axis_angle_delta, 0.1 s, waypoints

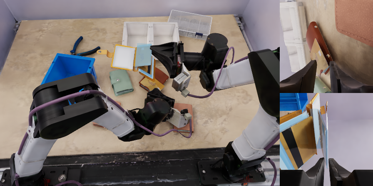R 349 -79 201, 11 99 -1, 1 0 100, 7. L 289 -97 30, 79 -46 -40, -42 6 -91, 21. Camera -119 -15 702, 53 -2 -85, -4 -100 0

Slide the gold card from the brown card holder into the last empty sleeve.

right position: 0.0 0.0 0.0; rotation: -0.59 0.49 -0.64 0.4; gripper: 0.2
left position: 0.0 0.2 -0.5; rotation: 0.75 0.32 -0.58 2.1; gripper: 2.0
